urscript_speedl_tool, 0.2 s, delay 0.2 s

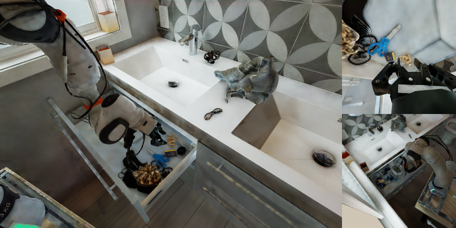R -69 653 501, 48 86 14, -8 -12 99, 49. Camera 447, -4 70 71, 100 5 0

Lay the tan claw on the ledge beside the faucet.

speedl(in_tool([0.001, -0.001, 0.006, 0.00, 0.00, 0.00]), a=5)
rq_move(105)
